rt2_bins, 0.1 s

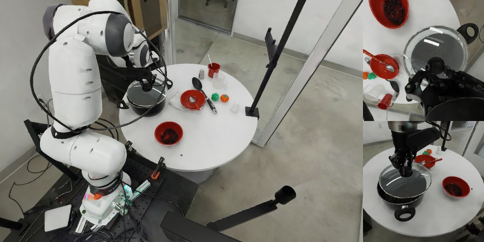R 557 188 184, 1 2 -100, -24 97 2, 46. Camera -122 -382 979, 54 27 -80, 45 -89 0

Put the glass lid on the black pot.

0 128 130 128 128 128 128 238
